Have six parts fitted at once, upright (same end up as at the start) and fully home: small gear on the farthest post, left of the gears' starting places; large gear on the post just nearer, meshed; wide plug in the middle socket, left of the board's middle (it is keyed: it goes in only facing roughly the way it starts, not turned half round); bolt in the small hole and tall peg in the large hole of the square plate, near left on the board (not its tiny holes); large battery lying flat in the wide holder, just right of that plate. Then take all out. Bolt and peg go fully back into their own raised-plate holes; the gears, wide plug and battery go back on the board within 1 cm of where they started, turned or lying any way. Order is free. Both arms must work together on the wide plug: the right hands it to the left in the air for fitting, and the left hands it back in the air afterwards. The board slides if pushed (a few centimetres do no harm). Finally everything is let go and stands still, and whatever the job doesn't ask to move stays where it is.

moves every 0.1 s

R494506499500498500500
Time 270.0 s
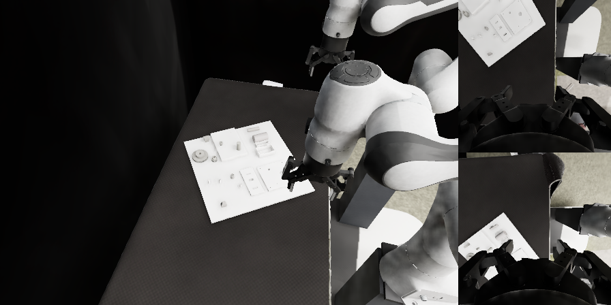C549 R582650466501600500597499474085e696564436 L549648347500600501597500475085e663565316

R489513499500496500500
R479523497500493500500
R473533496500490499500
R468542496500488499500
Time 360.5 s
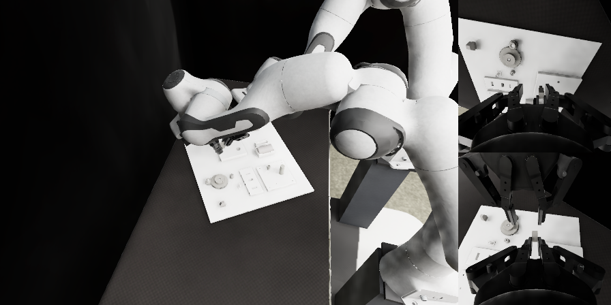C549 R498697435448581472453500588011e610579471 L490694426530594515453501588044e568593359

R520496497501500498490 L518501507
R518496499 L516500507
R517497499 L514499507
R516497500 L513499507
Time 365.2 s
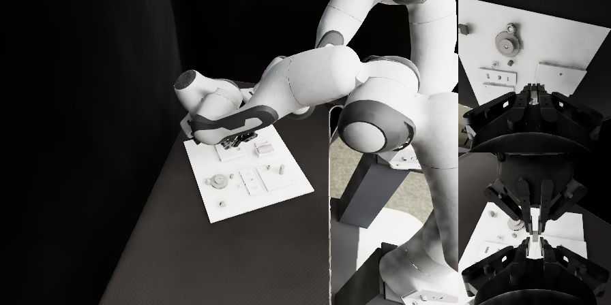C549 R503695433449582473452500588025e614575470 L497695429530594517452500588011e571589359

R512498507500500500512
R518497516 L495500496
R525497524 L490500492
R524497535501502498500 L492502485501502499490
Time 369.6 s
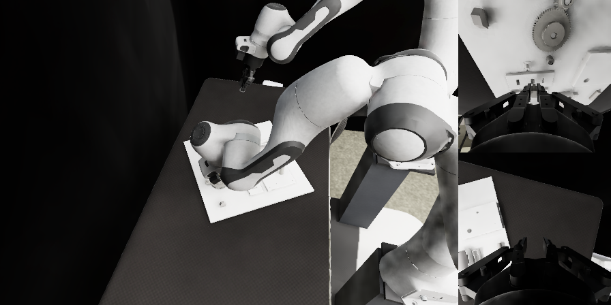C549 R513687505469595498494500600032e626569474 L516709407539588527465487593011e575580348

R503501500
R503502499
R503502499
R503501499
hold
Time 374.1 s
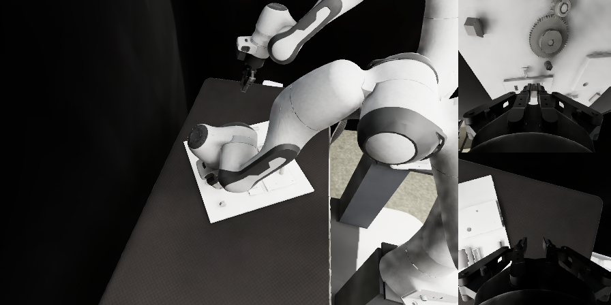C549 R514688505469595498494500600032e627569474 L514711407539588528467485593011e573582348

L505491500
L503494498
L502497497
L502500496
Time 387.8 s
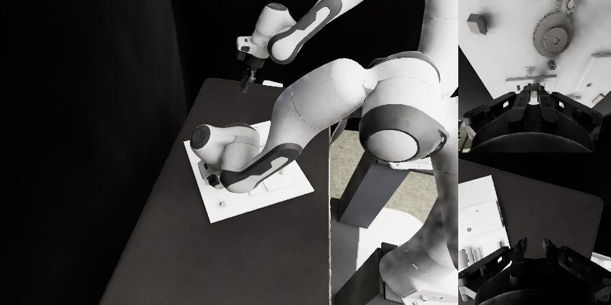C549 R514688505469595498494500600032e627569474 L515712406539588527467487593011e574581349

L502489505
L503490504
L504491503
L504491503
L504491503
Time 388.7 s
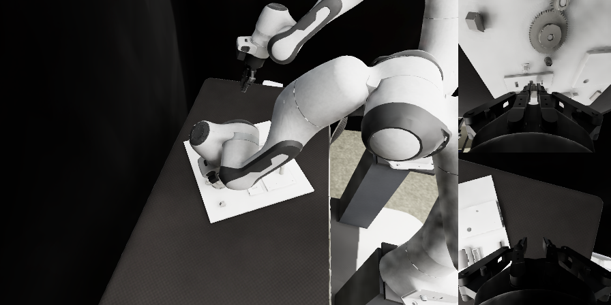C549 R514688505469595498494500600032e627569474 L515709408540588527467486593011e574580349

hold
hold
hold
hold
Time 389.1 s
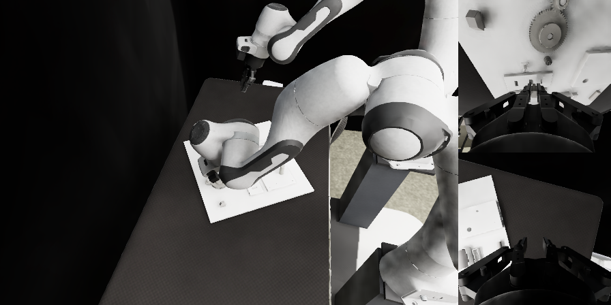C549 R514688505469595498494500600032e627569474 L515709408540588527466487593011e575580349

hold
L501503499
L501506500
L501507500
L499508500
L498509501
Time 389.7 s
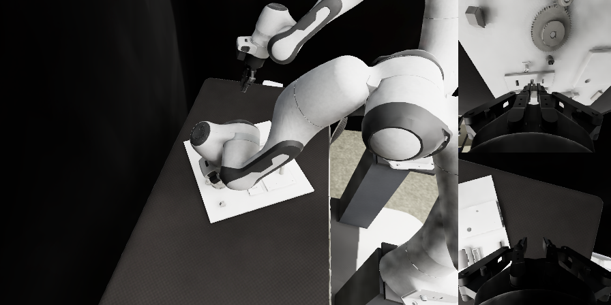C549 R514688505469595498494500600032e627569474 L516710407540588526466487593011e574580349

L497510501
L496510501
L496510501
L494509500
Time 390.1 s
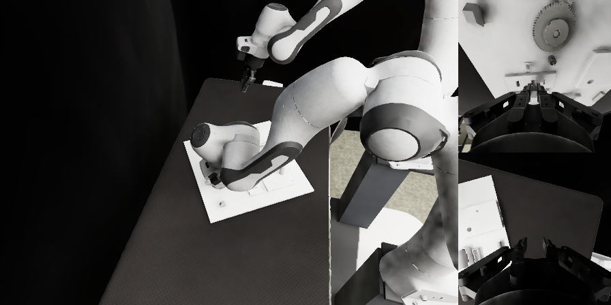C549 R514688505469595498494500600032e627569474 L517711407541587526466488593011e574581349

L493509500
L492509499
L491509498
L491508499
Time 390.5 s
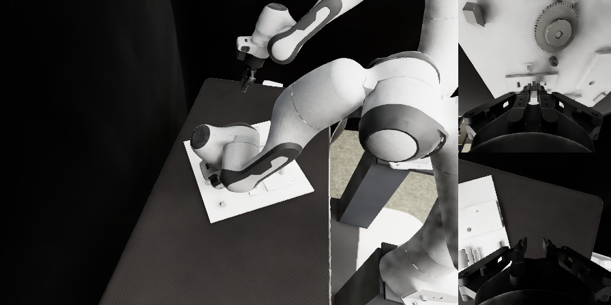C549 R514688505469595498494500600032e627569474 L517712407542587526466488593011e574581349

L492507499
L492506500502501502490
L492506501502501502490
L493505501502502502490
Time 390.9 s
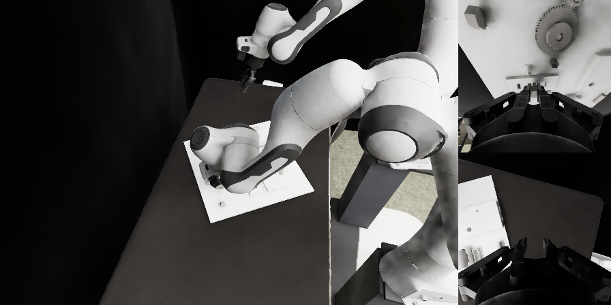C549 R514688505469595498494500600032e627569474 L516713406541587527466488593011e573582349

L494505501
L496504501
L497502501
L497500500
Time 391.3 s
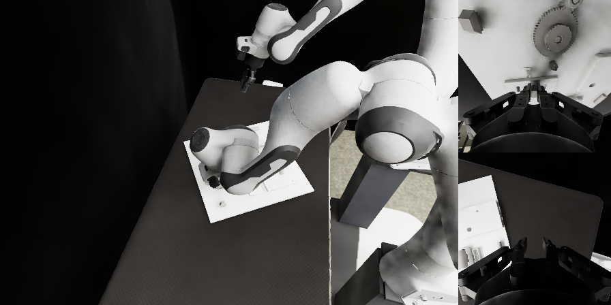C549 R514688505469595498494500600032e627569474 L516714407541587527467486593011e572582349

L496499500
L496499500
L497499500
L498499500495499503490
L500499500491500505490
L501500501485500507490
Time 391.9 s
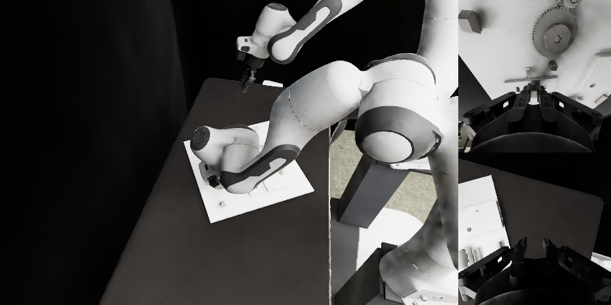C549 R514688505469595498494500600032e627569474 L516714407540588525468488594011e573582350

L501500503481499509490
L502500503483498509490
L502500503488498507490
L501501502492498505490
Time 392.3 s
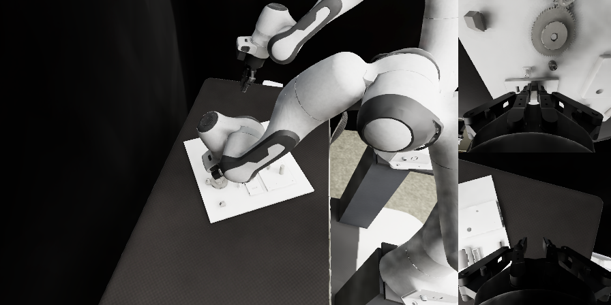C549 R514688505469595498494500600032e627569474 L516715408535593512470499595011e575582354

L501502502495498504490
L501503501496498503490
L501504501497498503490
L501504501497498503490
L501504501497498503490
L501504501497498503490
L501504501497498503490
L501504501497498503490
L501504501497498503490
L501504501497498503490
L501504501497498503490
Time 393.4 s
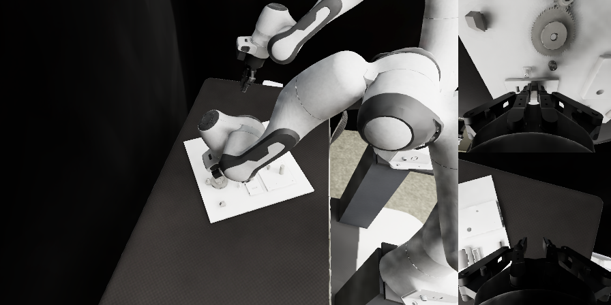C549 R514688505469595498494500600032e627569474 L516715408535593511469500595011e576582354

L500502500497498503531
L500499500497498503531
L499492500497498503530
L503483498496498501522
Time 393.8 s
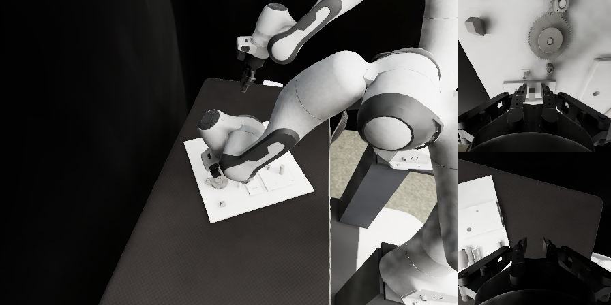C549 R514688505469595498494500600032e627569474 L514714408532594512469498595033e576582354

L495478497495498504514
L487474495494498506506
L476477493493498509500
L468482492492498511500
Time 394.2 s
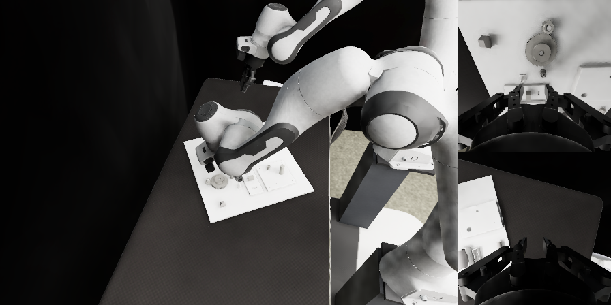C549 R514688505469595498494500600032e627569474 L508710409527596511469498595042e577581354

L468489493492498510500
L466494494493498510500
L463498496493498511500
L462501496493497511500
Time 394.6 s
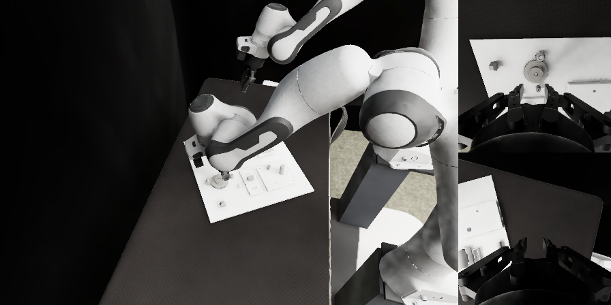C549 R514688505469595498494500600032e627569474 L494706407514599508468497595042e576582355

L463505497493497510500
L467508498493497510500
L471510498493498509500
L477510499494498507500
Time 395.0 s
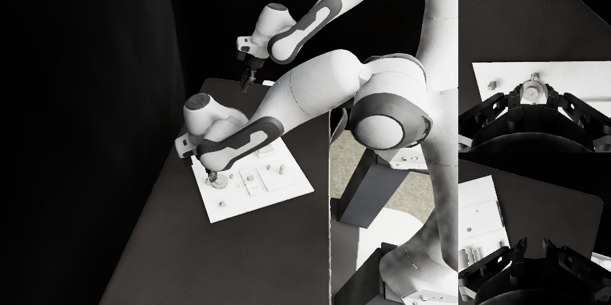C549 R514688505469595498494500600032e627569474 L483708406504600504468497595042e573586358

L485507499495498505500
L494509499495498503500
L500510499496498502500
L504510499496498501500
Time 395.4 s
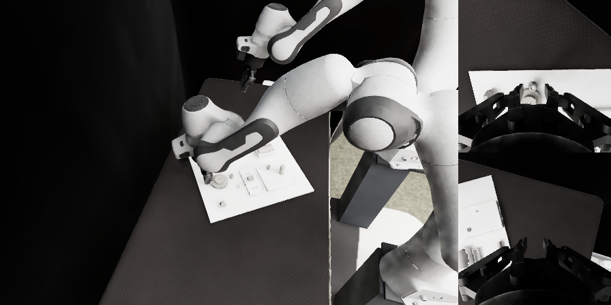C549 R514688505469595498494500600032e627569474 L480711406501600503468497595042e572589359

L505510499496497501500
L505510498496497501500
L505509498497498501500
L506509498497498500500
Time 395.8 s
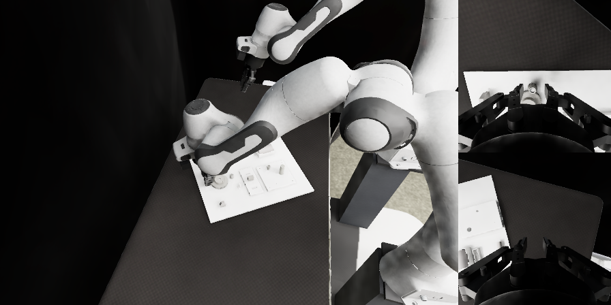C549 R514688505469595498494500600032e627569474 L480714406500600503468498595042e571590360

L506506498497498500500
L506503498497498500500
L505501499497498500500
L505499499497498500500
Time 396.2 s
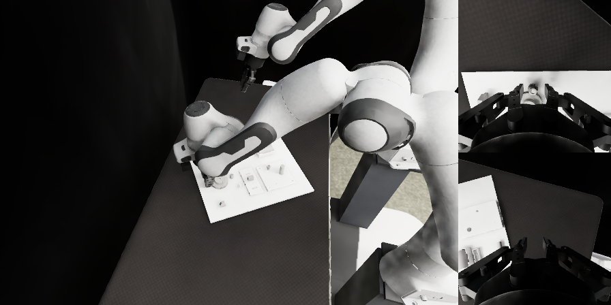C549 R514688505469595498494500600032e627569474 L480715406501600502468498595042e570591360

L505499499497498500500
L505499499497498500500
L505499498
L504499498
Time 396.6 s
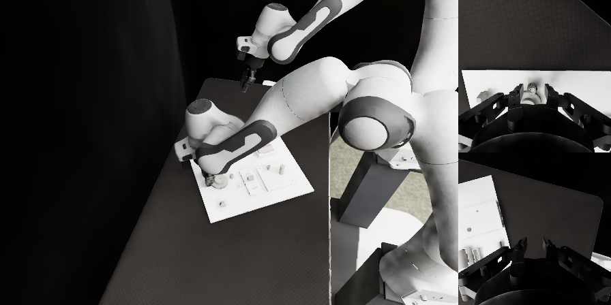C549 R514688505469595498494500600032e627569474 L480715407500600501466499594042e571591361

L504500497
L504500496
L503500497
L503499498
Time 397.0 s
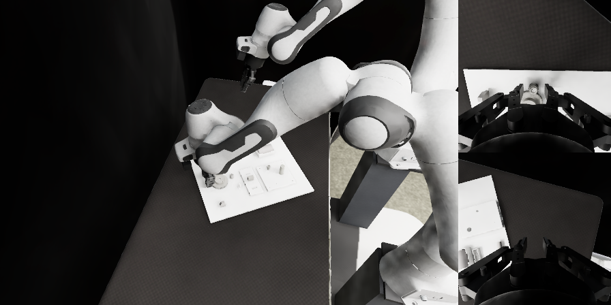C549 R514688505469595498494500600032e627569474 L481716406500600500466500594042e571591361

L502498499
L502498500
L501498500
L501498500
L501498500
L501498500
L501498500
hold
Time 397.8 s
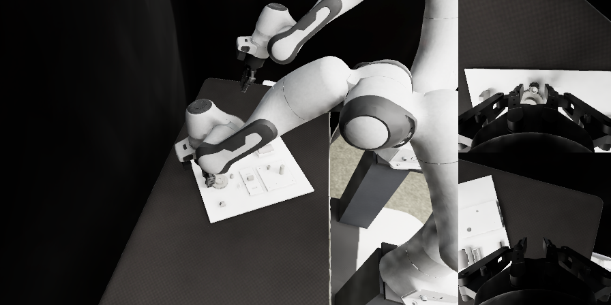C549 R514688505469595498494500600032e627569474 L481715406501600500465501594042e571591361

hold
hold
hold
hold
L500501501500501500460
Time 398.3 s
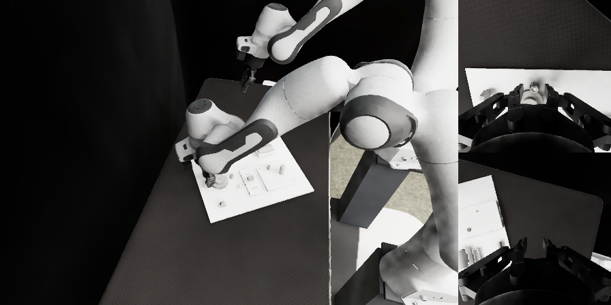C549 R514688505469595498494500600032e627569474 L481715406501600499465501594041e572590361

L500500501500501500460
L500500501500501500460
L500500501500501500469
L500500501501500500478
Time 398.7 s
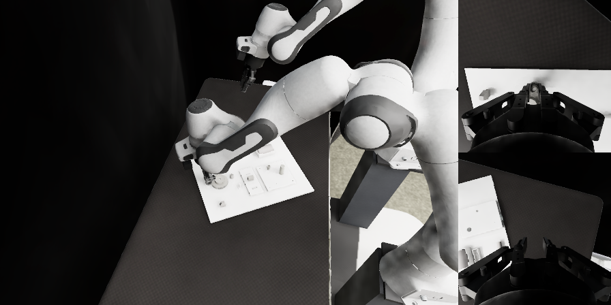C549 R514688505469595498494500600032e627569474 L481715406501600500466501594015e572590361

L500500500500500500485
L500495499500500500485
L500490499500500500485
L500481499
L500474500
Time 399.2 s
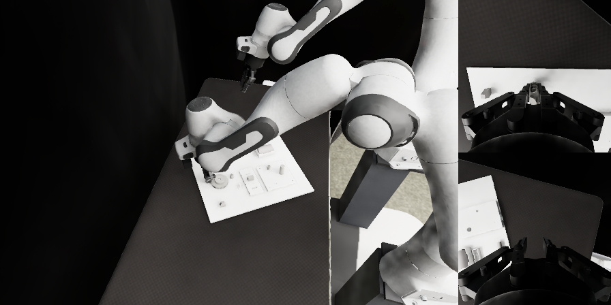C549 R514688505469595498494500600032e627569474 L481713406501600500466501594015e572589361

L502473512
L504475525
L506483539
L506492549
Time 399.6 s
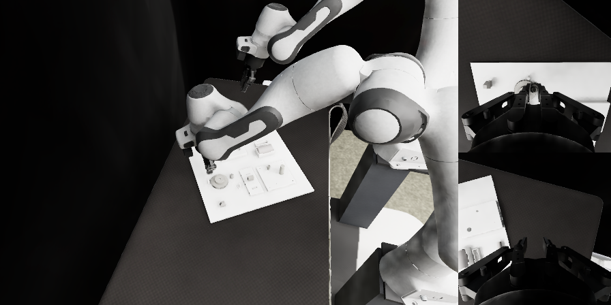C549 R514688505469595498494500600032e627569474 L483705412501600500467500595015e575587362

L505499553
L501508552
L497514547
L494518541
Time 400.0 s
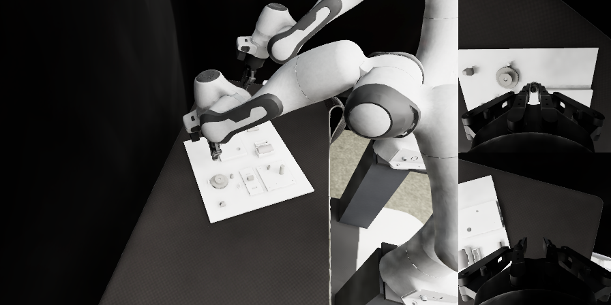C549 R514688505469595498494500600032e627569474 L487704425501600500468500595015e576589366

L493518534
L491520523
L491521514
L491520507
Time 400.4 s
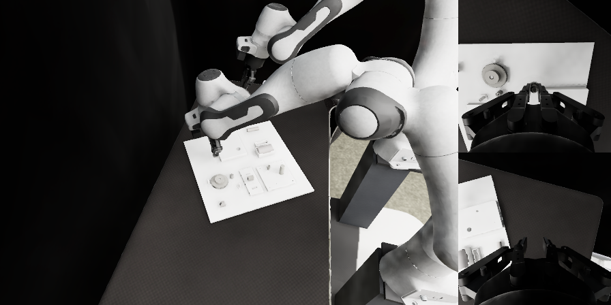C549 R514688505469595498494500600032e627569474 L487708432501600500468501595015e575594370

L491519505
L491517505
L490516505
L490516505
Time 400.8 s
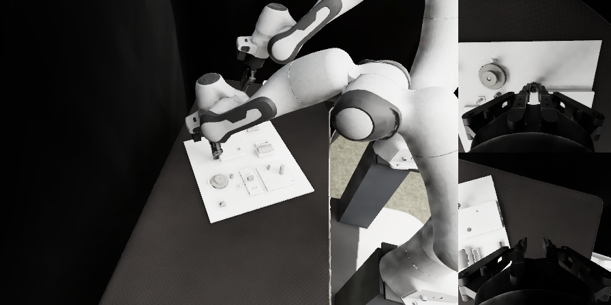C549 R514688505469595498494500600032e627569474 L488712431502600499468502595015e574596371

L490516505
L489513505
L489510506501498502490
L489508506501498502490
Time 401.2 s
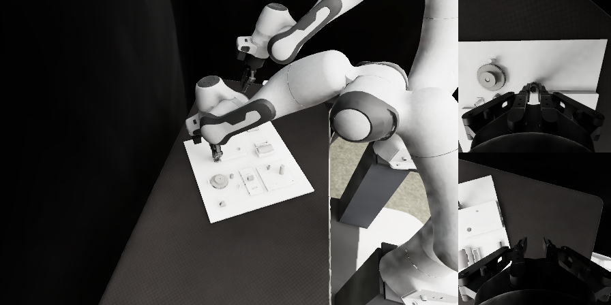C549 R514688505469595498494500600032e627569474 L488714431503600498468503595015e573597371

L489507507501498502490
L489507506501498502490
L490507506501498502490
L491507505
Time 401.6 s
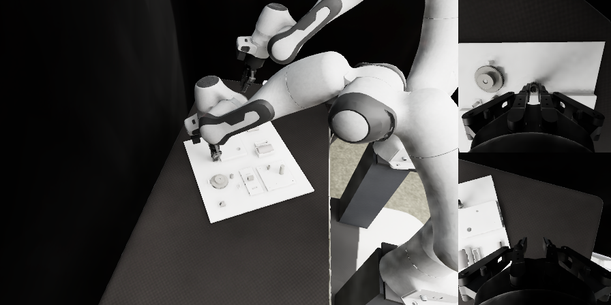C549 R514688505469595498494500600032e627569474 L486714432502600499467502594015e573598371

L494505504
L496503503
L498502501
L500502500
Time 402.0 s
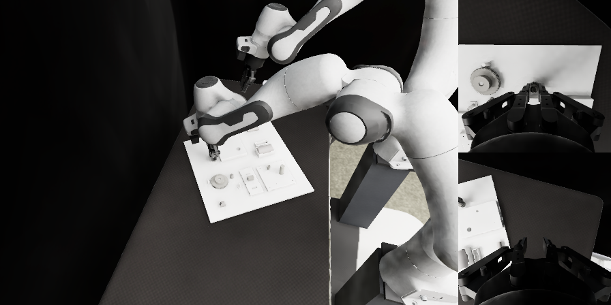C549 R514688505469595498494500600032e627569474 L485715433501600499466501594015e572600372

L501502499
L501502499
L501502499
L500500500500500500540
L500499500500500500540
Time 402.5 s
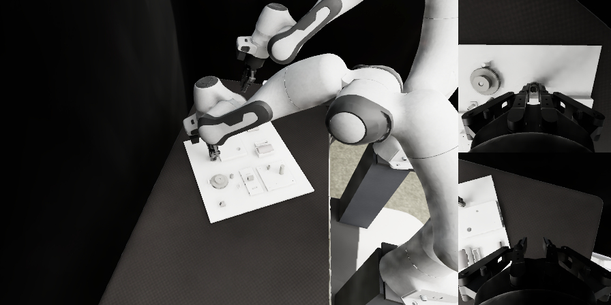C549 R514688505469595498494500600032e627569474 L485715433501600499466501594019e572600372

L500490499500501500540
L501481497500502500536
L504476485500505500528
L508473471500509500519
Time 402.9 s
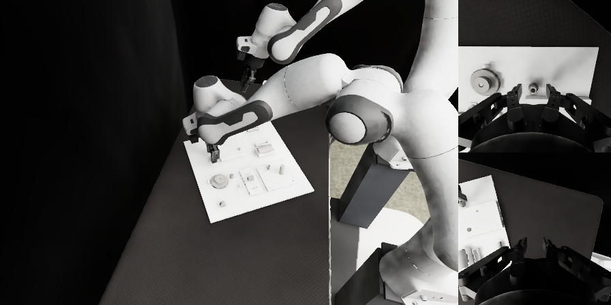C549 R514688505469595498494500600032e627569474 L484714432500600500467500594052e572599371

L514475457500512500511
L520478447500514499500
L524481444500514499500
L527486446500515499500
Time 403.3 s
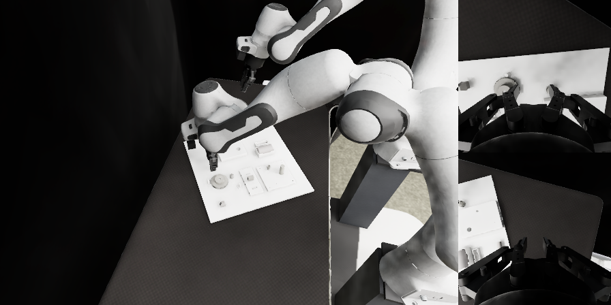C549 R514688505469595498494500600032e627569474 L484711422499600499475500597059e573593367

L527490452500514499500
L526493460500513499500
L524493467501511499500
L521493474501510499500
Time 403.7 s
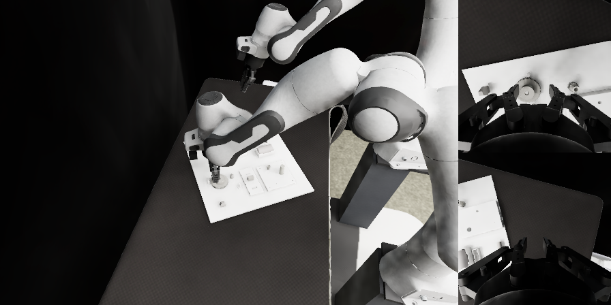C549 R514688505469595498494500600032e627569474 L488713409499600499486501599059e575587362

L518495483501508499500
L515496491501506499500
L513498496501504499500
L511499498501504499500
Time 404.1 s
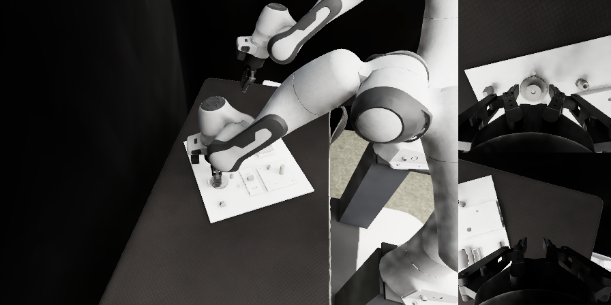C549 R514688505469595498494500600032e627569474 L489714407500600499489501599059e576586361

L509500498501503499500
L508502498501503499500
L507502498501503499500
L506500498501503499500
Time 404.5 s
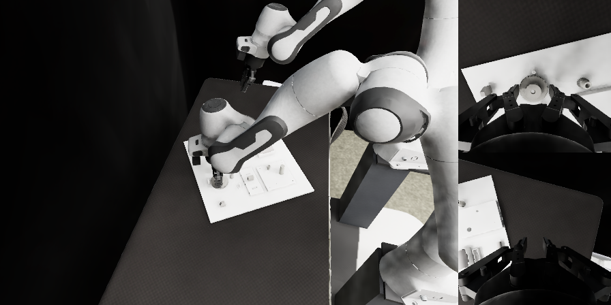C549 R514688505469595498494500600032e627569474 L490716407500600499489501599059e575586361

L506498498501503499500
L505496498501503499500
L505495498501503499500
L505495498501503499500
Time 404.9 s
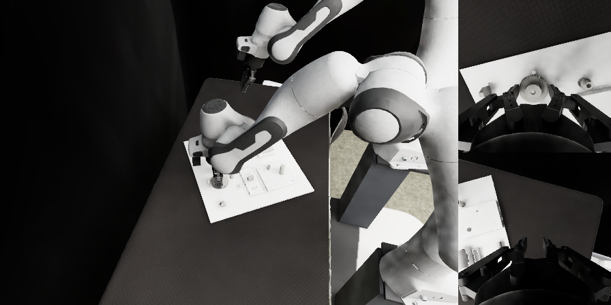C549 R514688505469595498494500600032e627569474 L490717407500600499490501599059e575586361

L505495498
L505494498
L505494499
L504495499
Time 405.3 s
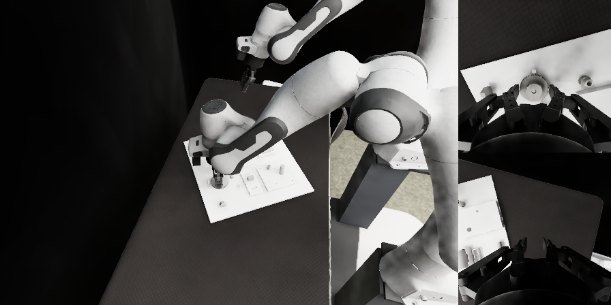C549 R514688505469595498494500600032e627569474 L491716407500600500492500600059e575586360

L504496500
L503498500
hold
hold
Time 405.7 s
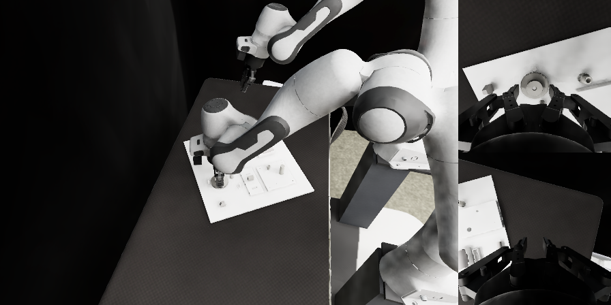C549 R514688505469595498494500600032e627569474 L492715406500600500492500600059e576585360

hold
hold
hold
hold
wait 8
